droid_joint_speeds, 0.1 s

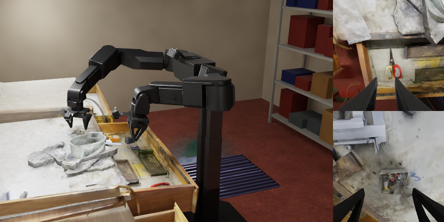R joints -94 15 115 -63 -99 9 72, 671 -86 48, 2 -4 -100, 81 -58 4, 75. L joints 107 -67 -108 117 100 44 -71, 508 331 140, 20 -1 -98, -8 -100 0, 27. Torso joints 42. Base. Camera 874 1631 739, -34 -88 -34, -93 36 0

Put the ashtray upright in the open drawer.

[0.17, -0.03, 0.05, 0.13, 0.05, 0.02, -0.10, 0.24, 0.00, 0.00, 0.00, 0.00, 0.00, 0.00, 0.00, 0.72, 0.000, 0.000, 0.000, 0.00]
